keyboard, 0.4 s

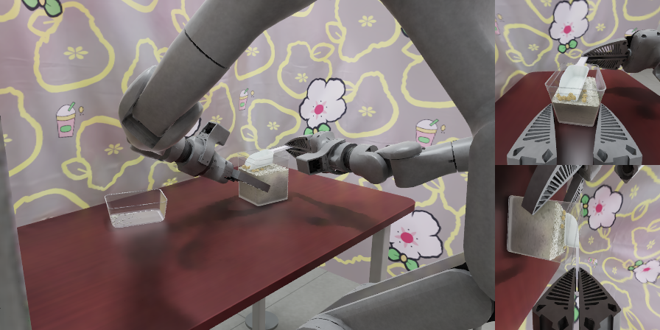R 117 300 1251, -51 9 85, -19 -98 -2, 5. L 8 385 1194, 65 50 57, 65 0 -76, 106. Camera 438, 0 27 96, 100 0 0

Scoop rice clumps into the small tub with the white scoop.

R> a8 w11 q7 x5 L> x41
